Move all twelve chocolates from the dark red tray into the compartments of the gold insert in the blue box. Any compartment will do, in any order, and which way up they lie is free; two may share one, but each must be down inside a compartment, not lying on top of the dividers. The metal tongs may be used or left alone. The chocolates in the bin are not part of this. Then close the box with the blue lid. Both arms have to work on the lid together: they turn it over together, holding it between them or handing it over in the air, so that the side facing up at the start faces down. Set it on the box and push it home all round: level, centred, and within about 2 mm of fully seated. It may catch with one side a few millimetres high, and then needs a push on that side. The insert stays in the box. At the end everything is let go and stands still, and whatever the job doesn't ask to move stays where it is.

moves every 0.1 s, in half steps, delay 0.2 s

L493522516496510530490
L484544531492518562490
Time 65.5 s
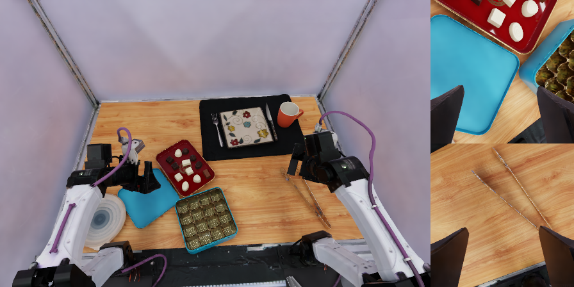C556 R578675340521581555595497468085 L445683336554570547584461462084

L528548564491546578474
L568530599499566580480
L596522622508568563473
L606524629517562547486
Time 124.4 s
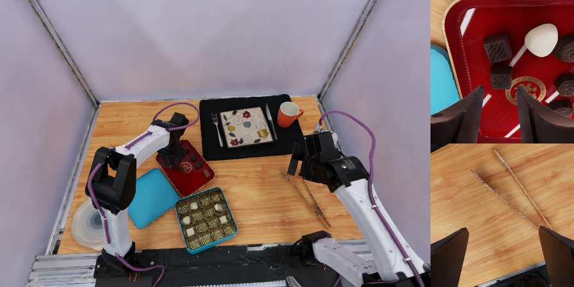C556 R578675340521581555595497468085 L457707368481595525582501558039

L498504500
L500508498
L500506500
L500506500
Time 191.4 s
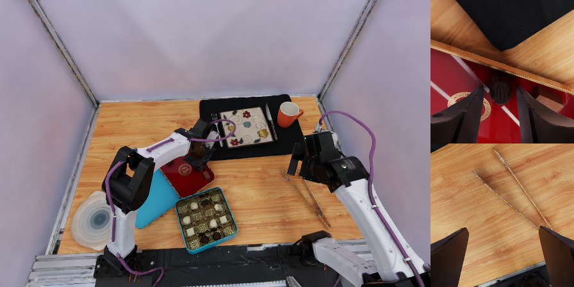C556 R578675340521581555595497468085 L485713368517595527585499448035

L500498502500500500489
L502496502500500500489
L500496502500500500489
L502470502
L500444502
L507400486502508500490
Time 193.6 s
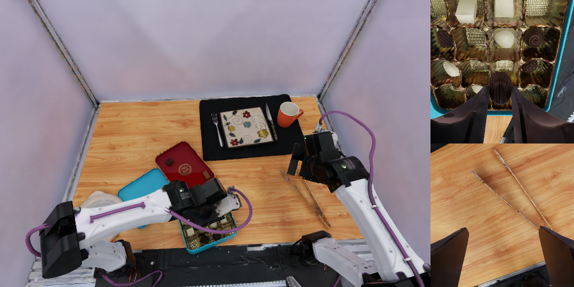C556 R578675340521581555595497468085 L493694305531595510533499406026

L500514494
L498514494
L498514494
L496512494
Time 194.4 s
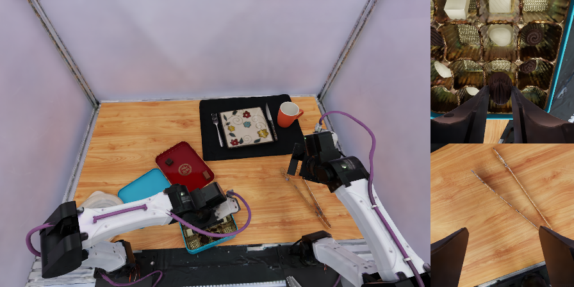C556 R578675340521581555595497468085 L492697304530595509534499406026

hold
hold
L506510504502500498490
L512522507502498494490
L506532504500498496490
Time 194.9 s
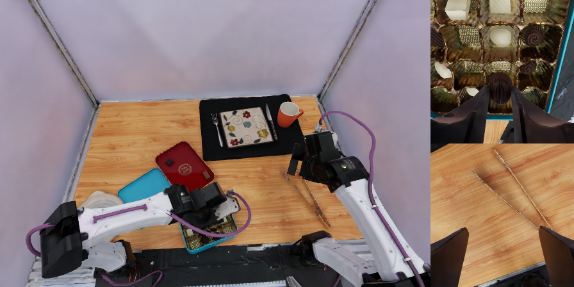C556 R578675340521581555595497468085 L492697304530595510534499406026

L500536500500498500490
L498528500
L500522500498500502490
L502514502
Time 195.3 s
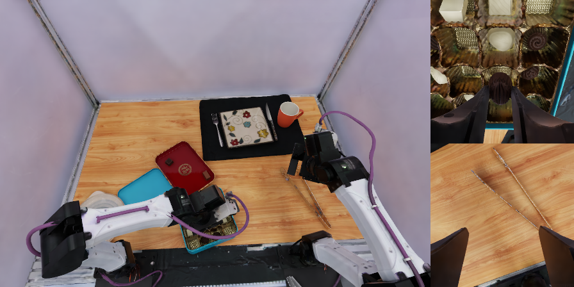C556 R578675340521581555595497468085 L492701304531594510534499406026

L502510502
L500510500498500502514
L500510500498500504506
L498510500
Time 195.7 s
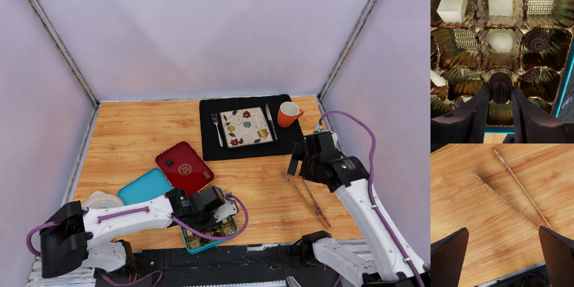C556 R578675340521581555595497468085 L492702304532594511535499406026

L498510500
L500508500
hold
hold
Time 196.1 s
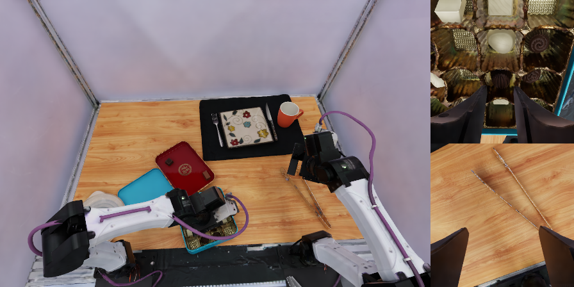C556 R578675340521581555595497468085 L492703304531595510535499406032

L502484502
L502468502
L502448502
L502426500500502498500
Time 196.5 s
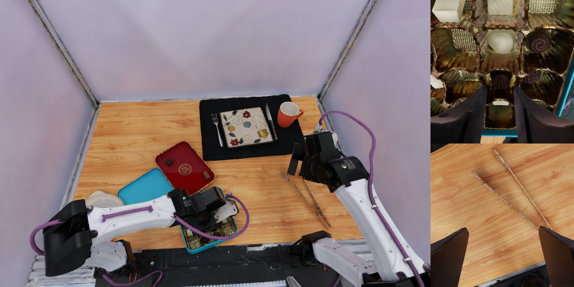C556 R578675340521581555595497468085 L491704304529595510535499406032

L490434527500500496500
L471452550500496498500
L442468594498484498500
L426476627500476498500
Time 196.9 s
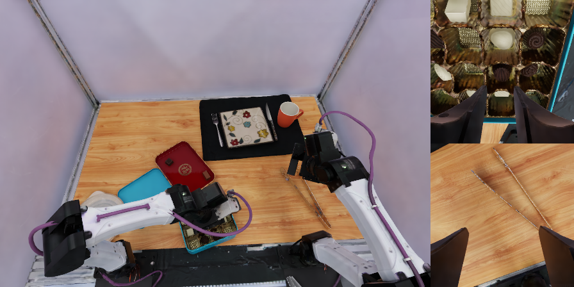C556 R578675340521581555595497468085 L492698306530595510535499406032

L422474647500472498500
L424476651500472498500
L426482648498472500505
L425484643498472500505
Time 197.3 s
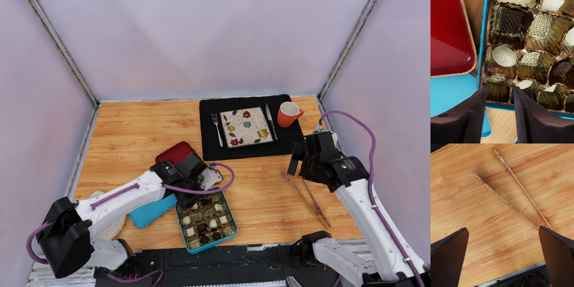C556 R578675340521581555595497468085 L477696329526595516556499417032

L426482648500472498505
L428480654502470496500
L439484660510472493500
L447488665517476491500
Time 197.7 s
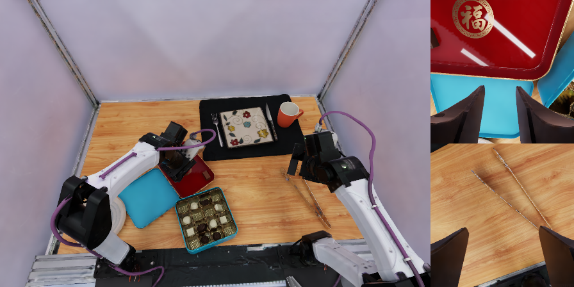C556 R578675340521581555595497468085 L466696351522596520570499429037

L464518616512484493500
L477540577506492494500
L490548525498498498500
L496546500494502498500
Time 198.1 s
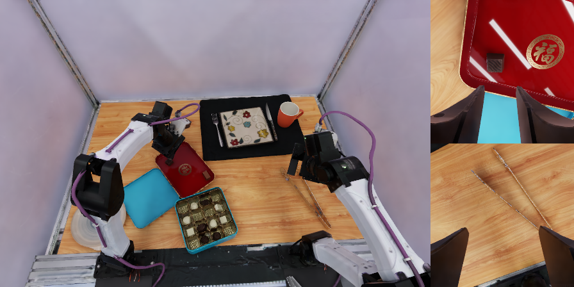C556 R578675340521581555595497468085 L455698373519594527581501441037

L501530492496504498500
L501518492
L504508498
L504504500
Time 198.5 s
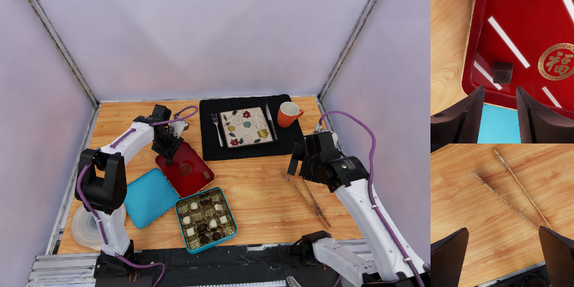C556 R578675340521581555595497468085 L454705374518595525582500442037

L504504498
L502504496
L502504496
L500502496
